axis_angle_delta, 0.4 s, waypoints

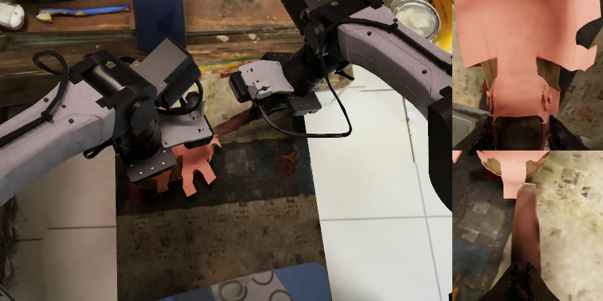R 328 -35 59, -24 57 -78, 92 40 1, 9. L 239 129 89, -1 1 -100, -91 -41 1, 39. Camera 0 -3 860, 31 2 -95, 0 -100 -2

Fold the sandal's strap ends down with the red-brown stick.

right position: -0.8 0.3 -0.6; rotation: -0.34 0.93 0.13 0.7; gripper: 0.0
left position: 0.0 0.0 -0.1; rotation: -0.10 0.07 0.99 0.2; gripper: 0.0
